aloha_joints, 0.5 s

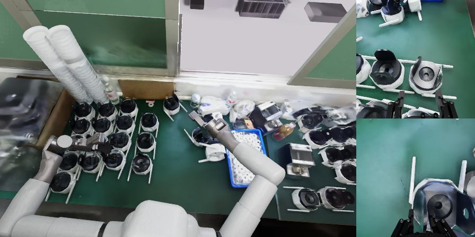R joints 108 33 -129 -79 100 46 9, 539 -162 114, 23 21 -95, 67 -74 0, 25. L joints -64 88 69 -96 -50 5 -75, 371 285 221, 9 -78 -62, -99 -12 1, 55. Camera 79 -39 1172, 48 1 -88, 6 -100 2
[-1.122, 1.530, 1.207, -1.675, -0.881, 0.086, -1.308, 0.79, 1.887, 0.571, -2.254, -1.379, 1.753, 0.810, 0.162, 0.36]

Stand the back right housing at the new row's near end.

[-1.132, 1.549, 1.198, -1.664, -0.903, 0.108, -1.299, 0.80, 1.869, 0.583, -2.221, -1.382, 1.737, 0.827, 0.144, 0.00]
